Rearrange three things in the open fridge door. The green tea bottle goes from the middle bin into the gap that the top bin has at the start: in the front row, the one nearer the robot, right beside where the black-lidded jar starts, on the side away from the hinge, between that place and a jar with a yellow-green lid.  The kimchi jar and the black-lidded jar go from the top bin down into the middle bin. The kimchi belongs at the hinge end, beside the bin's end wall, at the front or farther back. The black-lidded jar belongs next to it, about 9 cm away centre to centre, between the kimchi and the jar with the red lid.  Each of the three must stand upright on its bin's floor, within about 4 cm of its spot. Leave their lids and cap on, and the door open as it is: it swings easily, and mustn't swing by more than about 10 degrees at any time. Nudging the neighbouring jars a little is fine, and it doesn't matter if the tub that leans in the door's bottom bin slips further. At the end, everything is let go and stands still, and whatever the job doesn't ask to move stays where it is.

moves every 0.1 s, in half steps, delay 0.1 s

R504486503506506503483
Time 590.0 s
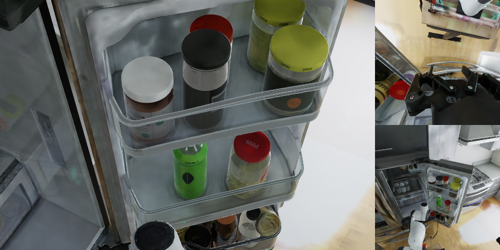C556 R487805332501599489462490408088e556700249

R507472505513510508483
R513446508522520514487
R519426509531526519500
R525412508537530522500
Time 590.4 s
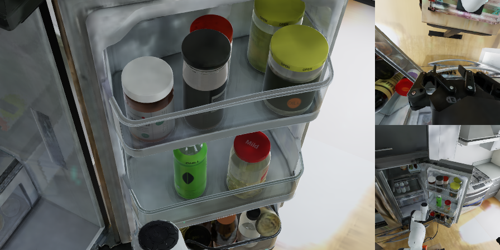C556 R487801334498600493457493410071e558701246

R530408503540532525500
R532406505542534525500
R531408507542534525500
R531408511542534525500
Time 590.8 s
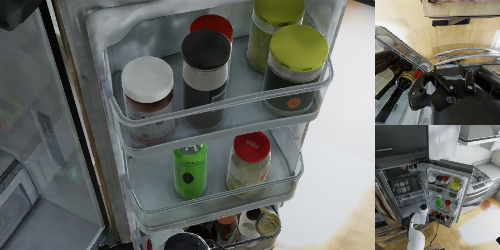C556 R490787337487598512444502418071e568706234

R530408517543534523500
R531404523543534523500
R530404529541534523500
R529402533541534523500
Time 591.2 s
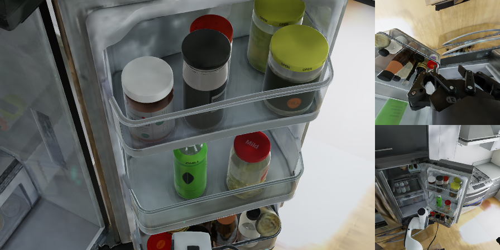C556 R493772341479592533430509429071e573713220

R529400535541536523500
R528400537541536521500
R528400537539536521500
R528402539539534521500
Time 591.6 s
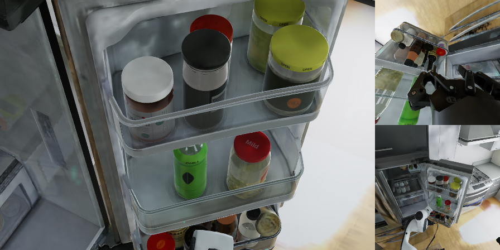C556 R496756347475580554418512445071e573718211

R527402543539534521500
R527402545539536521500
R525402547539536521500
R524402551537536520500
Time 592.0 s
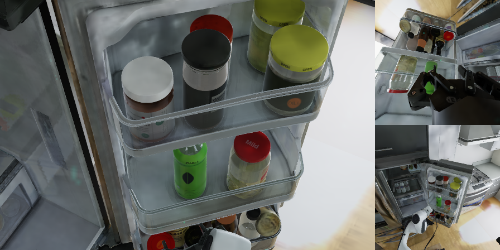C556 R498740354477565572408510461071e567720205

R524400553537536520500
R523402557535534520500
R520402562536534518500
R515418557528528515500
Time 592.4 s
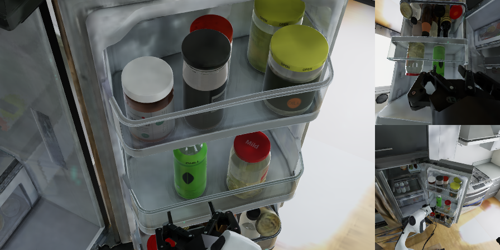C556 R501726361484548586402505479071e556719201

R510434550522524512500
R504458537513514506500
R500476524508508503500
R500486514
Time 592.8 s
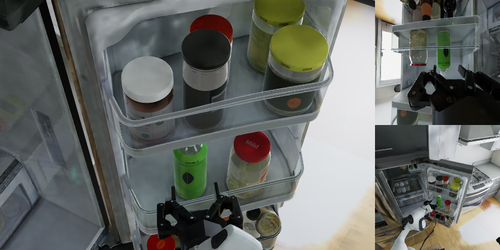C556 R503717367491538592400500490071e545717201

R499490508
R499492506
R499492506
R499494506
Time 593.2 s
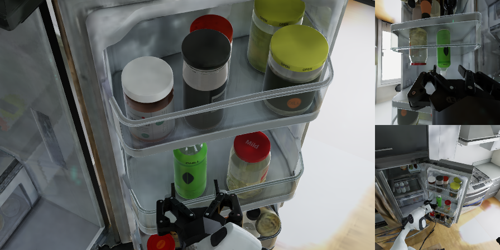C556 R503716367491537593400499491071e544716202

R501496506
R501498504
hold
hold
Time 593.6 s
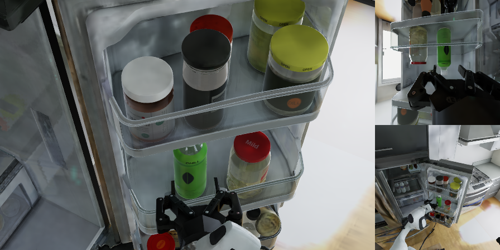C556 R503716368492536593400500491071e543716202

hold
hold
R497510520
R495518540
R493530564
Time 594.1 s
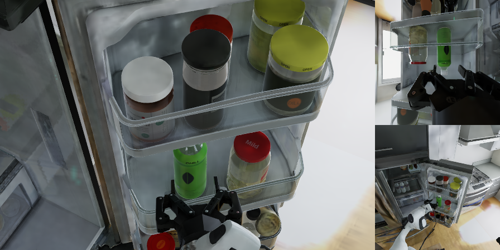C556 R503716369492536593400500491071e543715203

R493534578
R493526564
R492522560
R491514551
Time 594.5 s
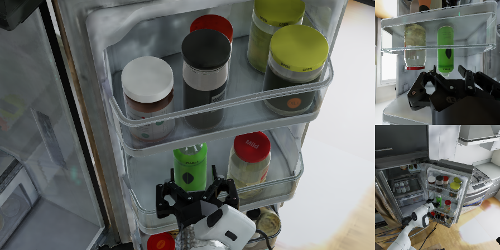C556 R502721378492536593400500491071e538710210

R492512545
R495510540
R496508534
R497506530
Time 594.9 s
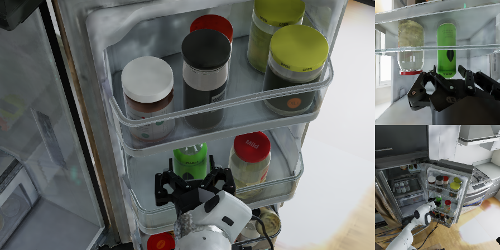C556 R501723384492536593400500491071e535707217

R496504524
R496504522
R497504520
R497504520
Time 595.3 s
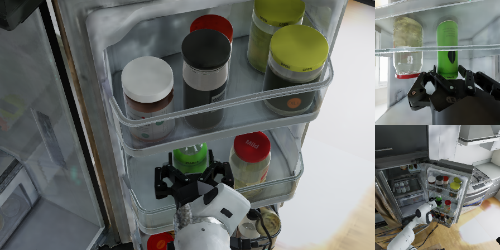C556 R501724388492536593400500491071e534705221

R497502516
R498500510
R499498504
hold
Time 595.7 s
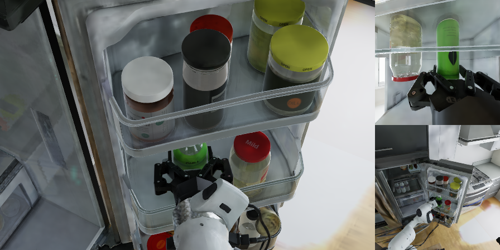C556 R501725390492537593400500491071e533704223

hold
hold
hold
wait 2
R502500498500500500460
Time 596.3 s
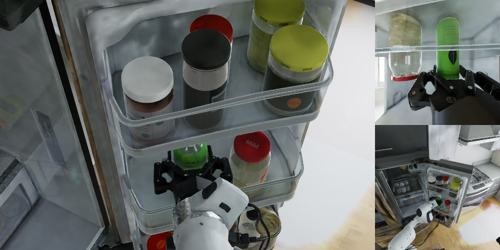C556 R501725390492536593400500491071e533704223

R502500498500500500460
R502500498500500500460
R502500498500500500460
R502502498500500500460
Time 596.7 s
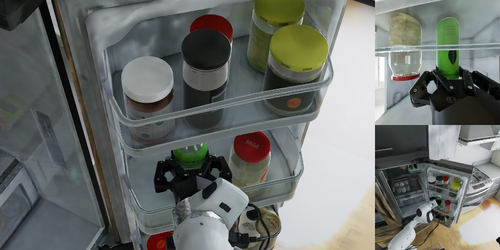C556 R501725390492536593400500491058e533704223

R502502500500500500460
R502502500500500500460
R502502500
R502502498
R502502500
R502502500
R496486497
R493470495
R472468485
R454466474
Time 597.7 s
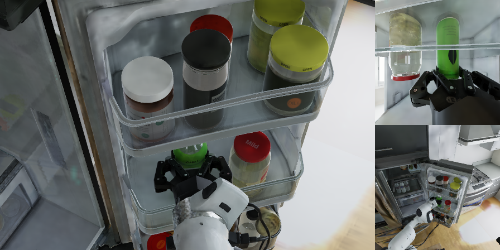C556 R501725390492536593400500491058e533704223

R435466465
R427466462
R441466466
R454470472
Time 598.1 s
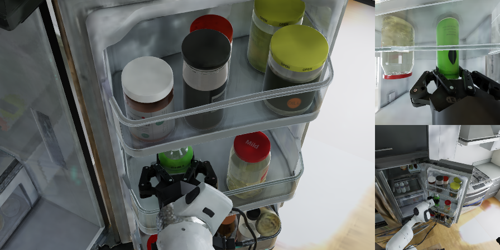C556 R493725387491537592400500490058e531705221

R467474478
R472476483
R476480484
R482480487
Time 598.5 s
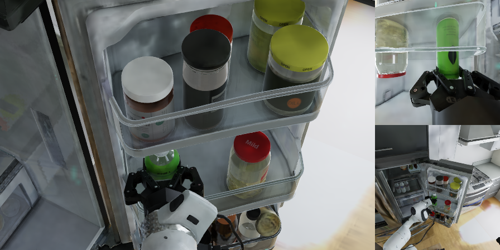C556 R487725384491537592401500490058e530706219

R488486490
R491492490
R493498491
R493504491
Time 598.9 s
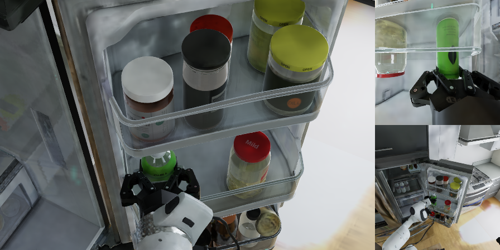C556 R486725383491537593400501490058e528707218

R493504491
R493504491
R493504493
R493504493
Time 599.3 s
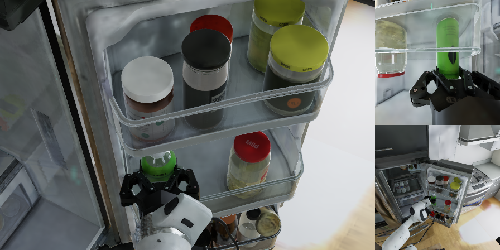C556 R486725383492536593400501491058e528707218

R493504493
R493504493
R493504493
R495504495
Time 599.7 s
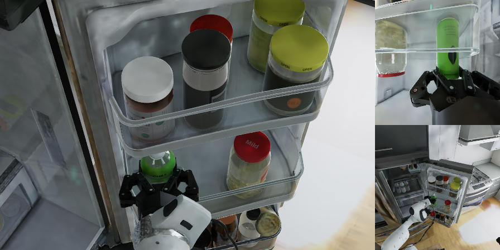C556 R486725383492536593400501491058e527707217

R496504497
R498504500
R498504500
R498504500
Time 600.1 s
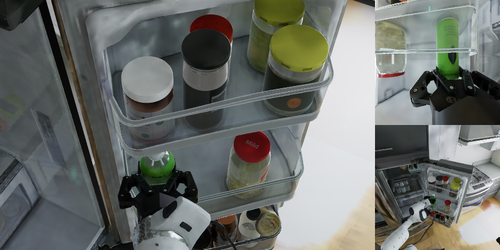C556 R485725382492536593400500491058e527708217

R498504500500500500514
R498504500500500500512
R498504500500500500512
R502500500500500500505
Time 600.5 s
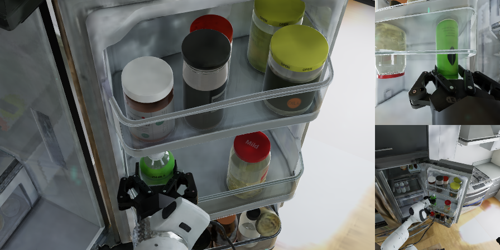C556 R485726382492536593400500491068e527708217

R506492503
R506490503
R506490503
R506490503
R506490503
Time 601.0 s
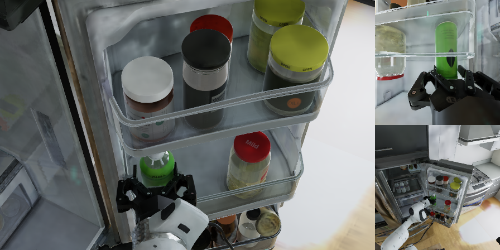C556 R485726382492536593400499491070e527708217

R504492503
R502494502
R503488480
R503480456
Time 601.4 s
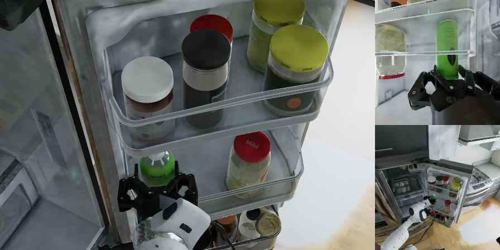C556 R485725382492536593400499491070e527708216

R506470428
R510470404
R525462387501496496500
R537456376503494496500
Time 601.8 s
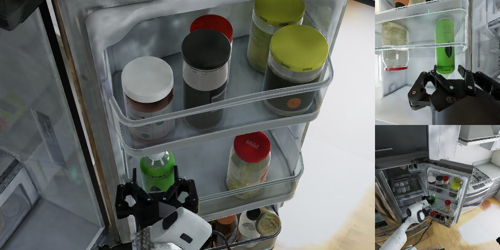C556 R485719375491534594400498491070e532711210

R551438387505492497500
R557422400504490499500
R555400436504488499500
R550386470502488498500
